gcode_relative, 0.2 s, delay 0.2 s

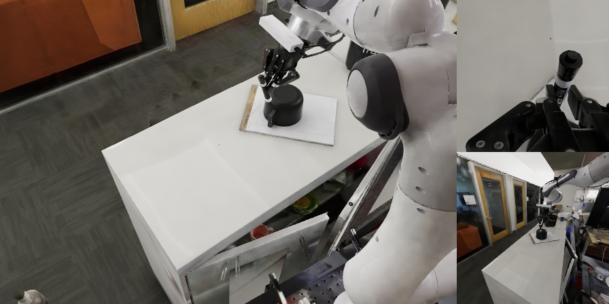R 599 -74 185, 1 51 -86, 100 5 4, 16. Camera -69 403 922, 54 -29 -79, -47 -88 0

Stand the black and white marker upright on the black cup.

G91 G1 X2.8 Y-21.9 Z-0.3 A4.8 B-0.4 C-4.8 S0.0
